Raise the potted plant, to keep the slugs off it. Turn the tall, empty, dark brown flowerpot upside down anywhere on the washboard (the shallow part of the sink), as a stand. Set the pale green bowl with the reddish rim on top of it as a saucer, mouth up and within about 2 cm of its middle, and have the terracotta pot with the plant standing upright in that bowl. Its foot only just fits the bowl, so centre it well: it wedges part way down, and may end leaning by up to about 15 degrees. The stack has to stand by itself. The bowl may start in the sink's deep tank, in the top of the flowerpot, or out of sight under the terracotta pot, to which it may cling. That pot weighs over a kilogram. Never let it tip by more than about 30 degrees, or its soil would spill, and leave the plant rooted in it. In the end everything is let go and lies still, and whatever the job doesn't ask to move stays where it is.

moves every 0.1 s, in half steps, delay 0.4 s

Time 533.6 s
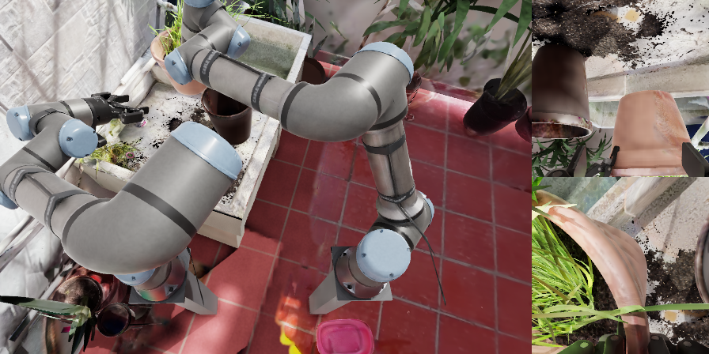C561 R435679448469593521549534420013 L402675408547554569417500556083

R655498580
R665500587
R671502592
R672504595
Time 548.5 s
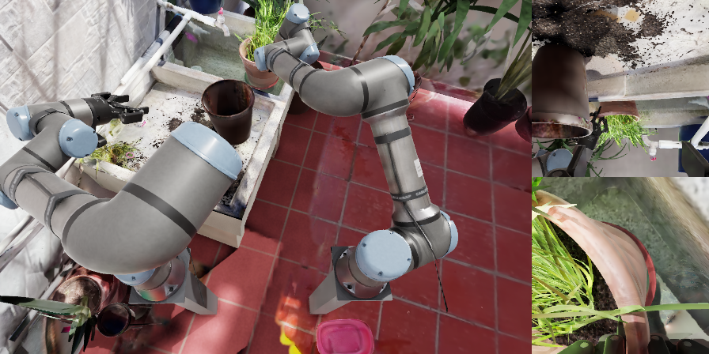C561 R501732510469593521549534420013 L402675408547554569417500556083

R500502500502500501530
R500500500502500501530
R500500500502500501530
R500498500500500500530
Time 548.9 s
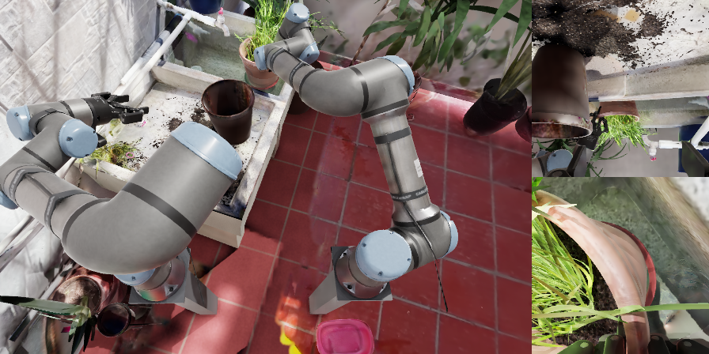C561 R501732510469593520549534420013 L402675408547554569417500556083

R501498498500500500528
R501496498500500500512
R508476493
R515456488
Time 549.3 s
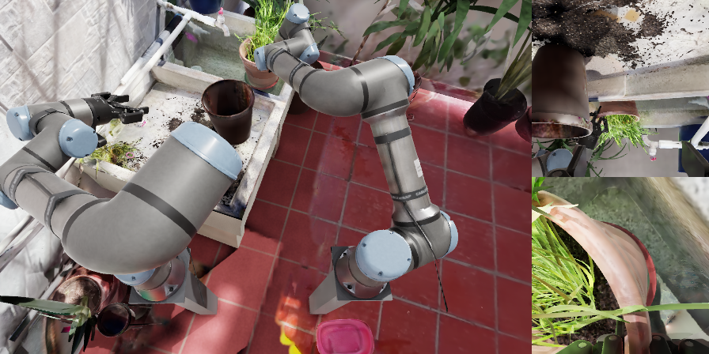C561 R501732510469593521549535420024 L402675408547554569417500556083

R531418475500498500500
R544384462503496499500
R558366426513486502494 L507504508499506502500
R569358396523478503494 L513506514498514504500
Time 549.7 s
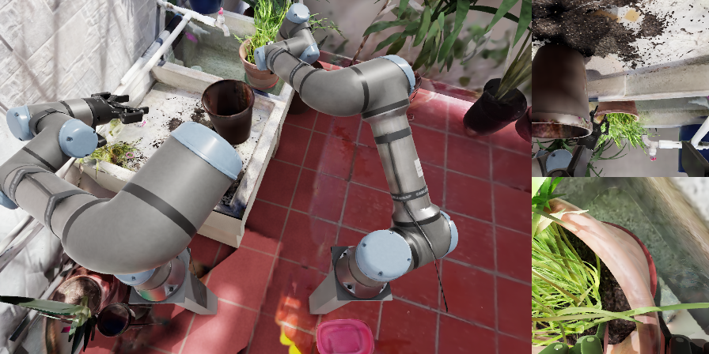C561 R501731510469593521549535420043 L402675408547554569417500556083

R574364365536466505488 L528514528498532508500
R576370343545458505488 L541518539497546510500
R571392323558448505483 L556526553497562514500
R566412311568440503486 L566530563496574516500
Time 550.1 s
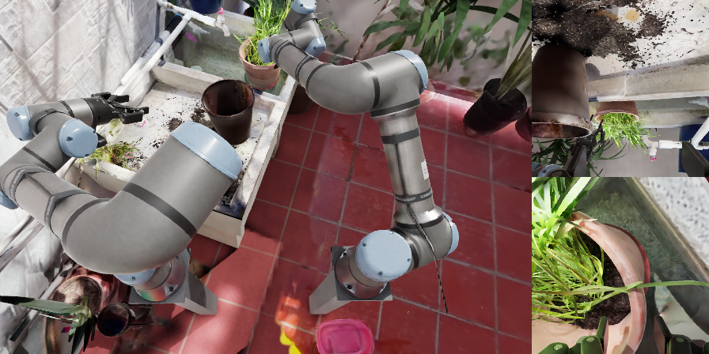C561 R505721507468592522550536421043 L402675408547554569417500556083

R552440306580436503481 L576534571495584518500
R542464305588432500485 L581538575495588518500
R533480308593430498481 L582538576495592518500
R529490308596430497485 L581540578495592518500
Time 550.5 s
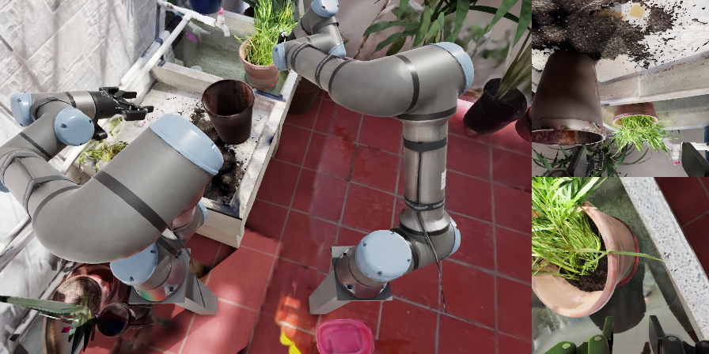C561 R513704491463588531559548435034 L406676411554557562426498567083

R519496310596432497483 L581540578497594519500
R510500310598434497487 L581540578496594521500
R489506312599438495487 L581540578496594521500
R472512315602440494491 L581540578496594521500
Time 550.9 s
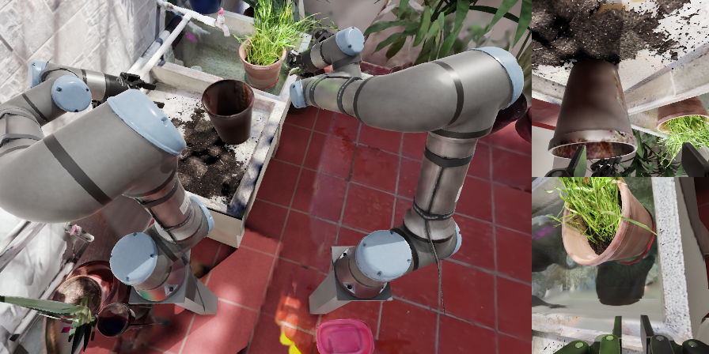C561 R519698466449572548572566479017 L416681421569563536458495590083

R446522317605446493494 L584552577494594515500
R425528318607450492500 L587562576494594512500
R407538326609454493500 L585596562489584499500
R394544335611458494500 L584624550486574488500
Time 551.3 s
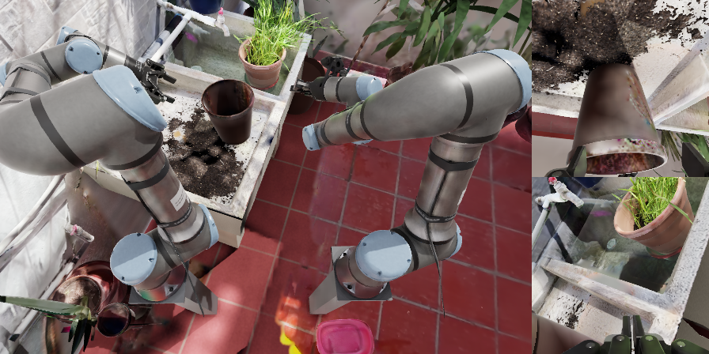C561 R521698444435550557572564526004 L425685430572569507496495600083

R388562377602464494500 L572638530483554480500
R383578417592470496500 L559644512482538473500
R402576459572478496500 L544624502484522474500
R418572489553484498500 L531602496487512477500
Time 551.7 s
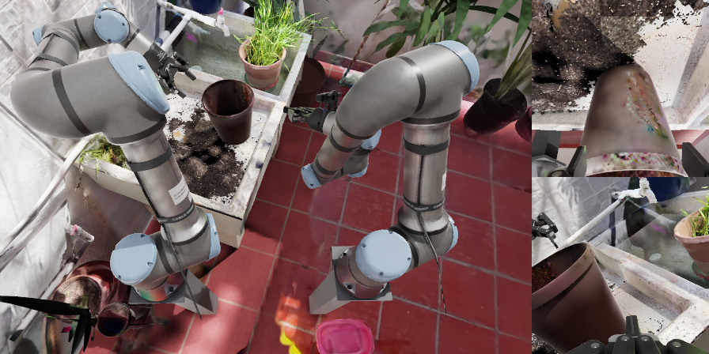C561 R514700425425530559565545561000 L434691438566573482529497596083

R446552499534490499500 L521570495490506484500
R466536505518494500500 L511542497494502490500
R480522503509498500500 L505524498496502494500
R490514502 L503512499
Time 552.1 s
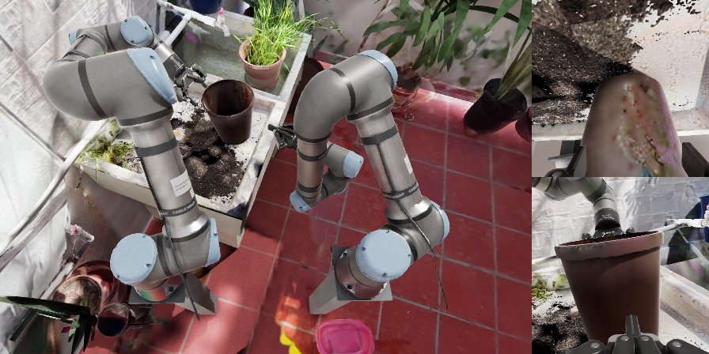C561 R499708411416506554554510583000 L443709442567564462550500587083

R495508502 L502506501
R497506501
R497504501
hold
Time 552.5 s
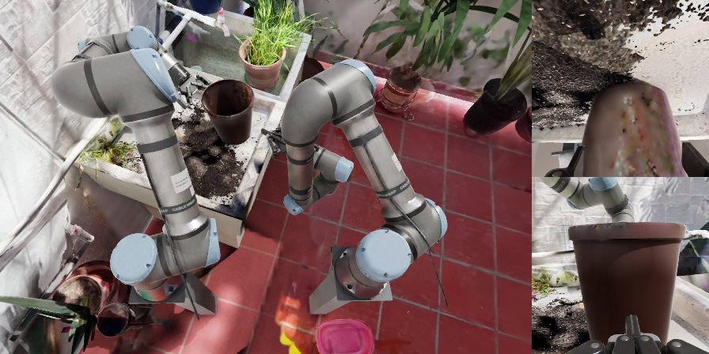C561 R494713411414500552552501586000 L444715441569559458551500586083

hold
hold
hold
R486500509 L513500493496500495500
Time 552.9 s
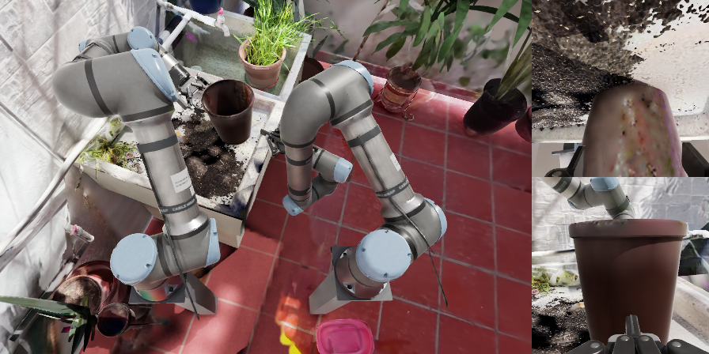C561 R493714412414500552552500586000 L445716441569558458552500586083

R472500519 L525500486492500489500
R455498531 L539500477489500483500
R441496540 L548500473485500477500
R442496538 L548500473485498477500
R447496533 L544500475487498477500
R463496524 L532500482490498484500
R477496515 L521502486494500490500
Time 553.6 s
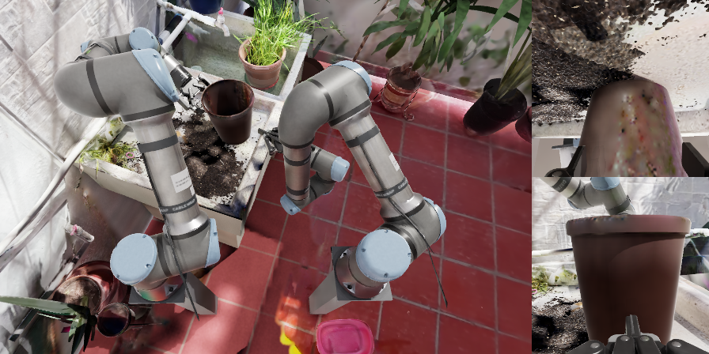C561 R491715413414501552552500586000 L447716440571555456552500586083

R486496509 L511502492496500494500
R493496505 L505502494
R496496503 L502502496
hold
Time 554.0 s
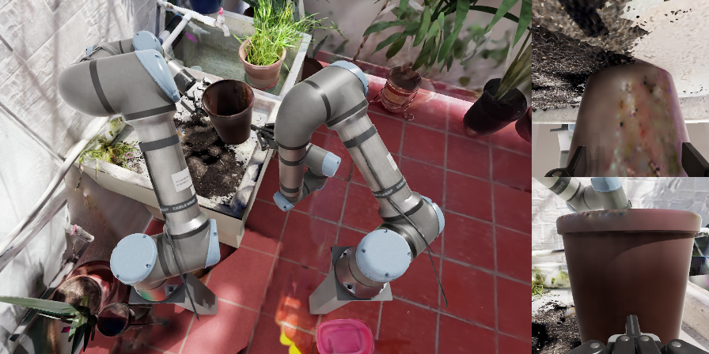C561 R485714417414501552552500586000 L452715437576546454551500586083

hold
hold
hold
hold
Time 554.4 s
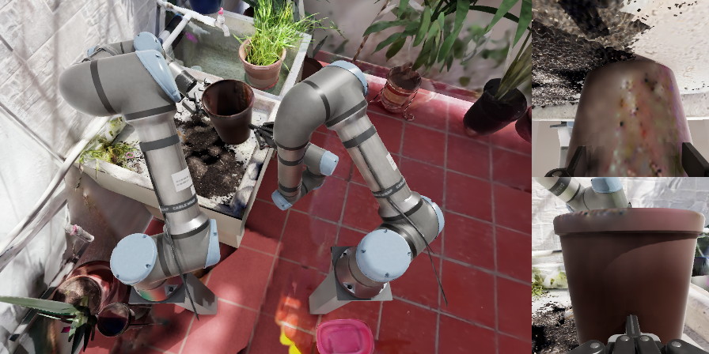C561 R483714418414501552552500586000 L453716437577544454551500586083

R500500500 L501500498
R497500501 L503500499
R497500501
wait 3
L501498498
L500498496
R498496499 L500492496
R498492499 L502486496
R499480497503498504500 L502470496
R502470496 L505456496499500497500
R504458493505500507500 L506440492497500496500
R505450491506500510500 L510428489496500494500
